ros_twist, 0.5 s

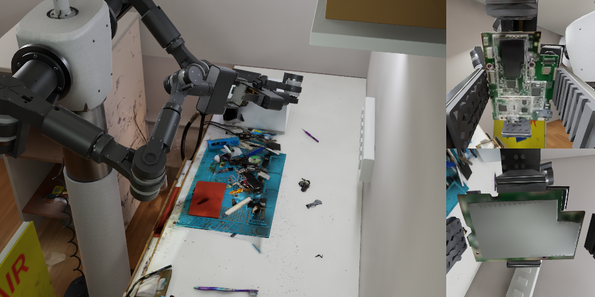R 506 89 358, 53 72 -45, 27 36 89, 80. L 511 104 347, -51 -73 46, -82 57 0, 45. Camera 785 -1495 1327, -16 79 -59, 98 20 0

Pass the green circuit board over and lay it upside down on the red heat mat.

right_twist: {linear: {x: 0.001, y: -0.001, z: 0.001}, angular: {x: -0.01, y: -0.02, z: 0.02}}
right_gripper: {position: 0.067}
left_twist: {linear: {x: 0.000, y: 0.000, z: 0.000}, angular: {x: 0.00, y: 0.00, z: 0.00}}
left_gripper: {position: 0.039}
